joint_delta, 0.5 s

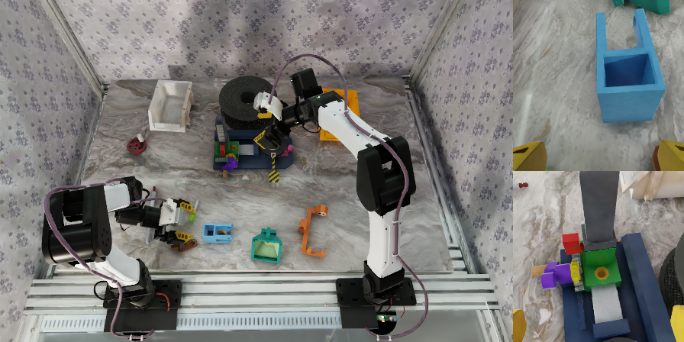R joints 22 118 97 -35 -44 -46, 425 -9 165, 12 80 -59, 99 -15 1, 80. L joints 8 90 31 -45 58 112, 181 191 46, 1 -85 -52, -100 4 -8, 59. Camera -161 -6 947, 49 1 -87, -1 -100 -1

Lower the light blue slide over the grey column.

R500500500500500500501 L499497485458506503500
